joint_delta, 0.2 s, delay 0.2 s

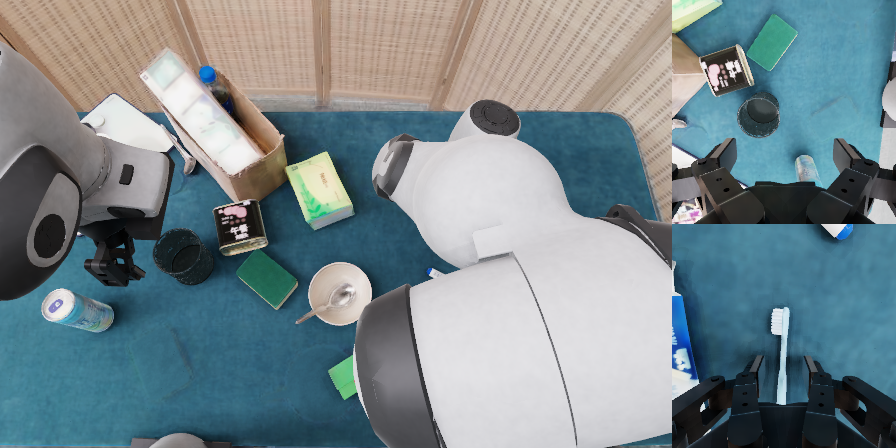R joints 47 30 -39 -132 39 151 99, 510 -210 28, 0 0 -100, -23 97 0, 35. L joints 1 -40 0 -154 1 113 44, 328 254 299, -2 1 -100, -100 -1 2, 85. Camera 152 -12 847, 36 2 -93, 5 -100 0

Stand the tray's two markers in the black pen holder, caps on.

R569436416483423458554501
